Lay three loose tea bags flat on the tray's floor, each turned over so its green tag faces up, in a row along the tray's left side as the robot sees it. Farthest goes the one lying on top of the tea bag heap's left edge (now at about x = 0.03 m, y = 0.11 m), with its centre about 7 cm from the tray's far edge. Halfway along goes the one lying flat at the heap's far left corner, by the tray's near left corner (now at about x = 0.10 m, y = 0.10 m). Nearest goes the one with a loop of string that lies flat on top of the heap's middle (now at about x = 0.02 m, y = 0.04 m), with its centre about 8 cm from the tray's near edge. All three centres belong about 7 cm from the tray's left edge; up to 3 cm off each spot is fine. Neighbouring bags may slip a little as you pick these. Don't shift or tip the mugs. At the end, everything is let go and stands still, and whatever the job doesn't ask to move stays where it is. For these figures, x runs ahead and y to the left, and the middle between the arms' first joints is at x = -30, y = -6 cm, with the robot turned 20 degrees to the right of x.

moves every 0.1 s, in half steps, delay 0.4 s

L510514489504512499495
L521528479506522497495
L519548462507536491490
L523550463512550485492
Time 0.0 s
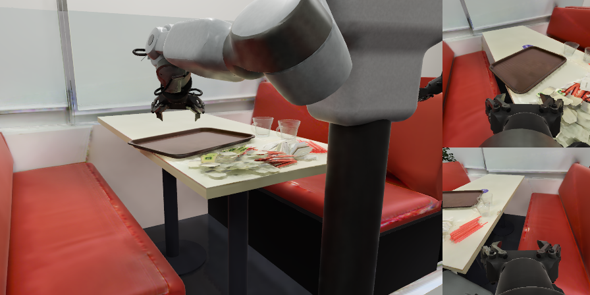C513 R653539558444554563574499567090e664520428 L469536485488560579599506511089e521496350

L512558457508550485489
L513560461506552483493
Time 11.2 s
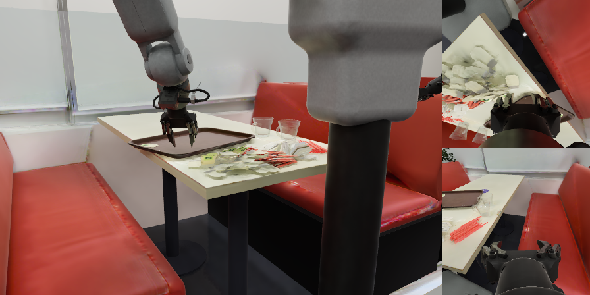C513 R653539558444554563574499567090e664520428 L473555488507578562400501509048e445419410

hold
hold
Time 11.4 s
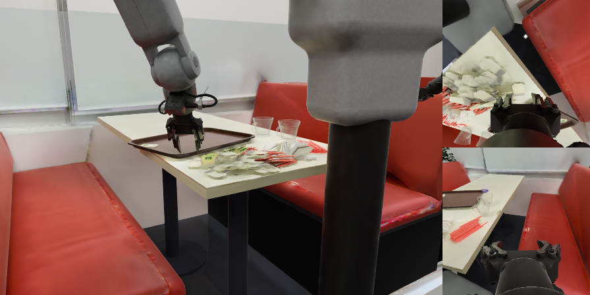C513 R653539558444554563574499567090e664520428 L477558483507579561400501509048e445420411

hold
hold
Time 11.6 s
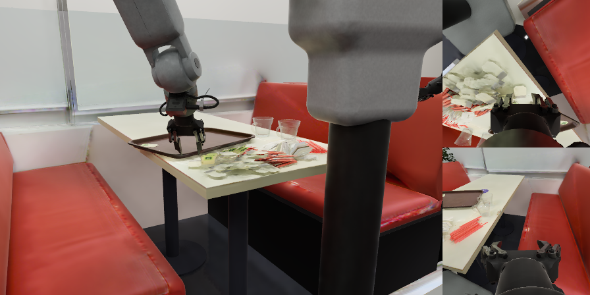C513 R653539558444554563574499567090e664520428 L477559482507579561400502509048e444421410

hold
L505512509
L506526517
L503532523500502500500
L499532524
L497528524
L495526522
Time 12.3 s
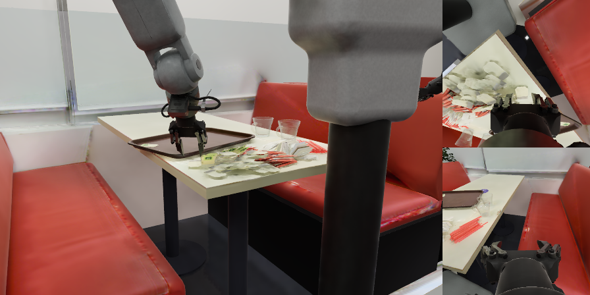C513 R653539558444554563574499567090e664520428 L479560483508579560400502510048e444424409

L494520515
L494514511
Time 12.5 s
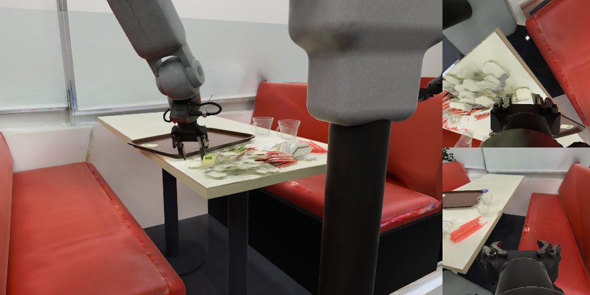C513 R653539558444554563574499567090e664520428 L479564485508580560401503510048e443430406

L495508507
L495504505
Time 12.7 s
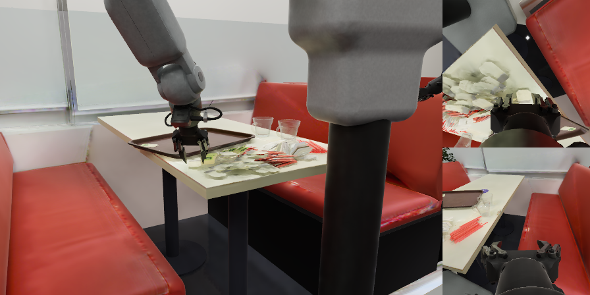C513 R653539558444554563574499567090e664520428 L480567487508580560401503511048e442436403

L497502504500500502494
L498502502500500502494
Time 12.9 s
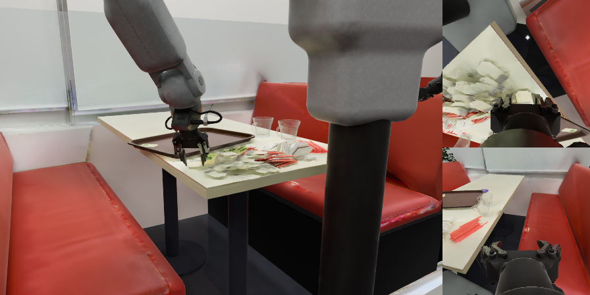C513 R653539558444554563574499567090e664520428 L480568488508579560401503510048e442439401

L498500502502500500487
L498500500500500500487
